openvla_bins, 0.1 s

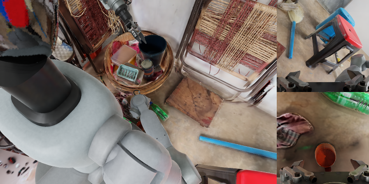R 17 195 1056, 3 46 89, 88 41 -25, 97. L 23 -238 776, 56 82 6, -28 26 -92, 97. Camera 1122, 0 -50 -86

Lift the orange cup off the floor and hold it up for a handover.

129 128 129 128 128 128 255 129 129 127 128 128 129 255
